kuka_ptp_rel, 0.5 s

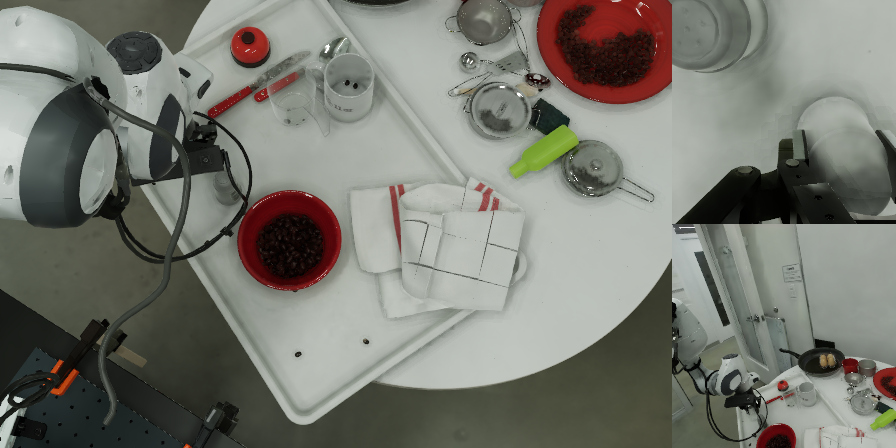R joints 17 54 1 -115 -8 168 -16, 515 185 38, 0 0 -100, -67 74 0, 37. Camera 232 -273 1232, 25 15 -96, 52 -85 0

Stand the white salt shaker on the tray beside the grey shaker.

PTP_REL {A1 0.13, A2 0.15, A3 -0.09, A4 0.15, A5 -0.03, A6 0.07, A7 0.11}
GRIP(63.9)
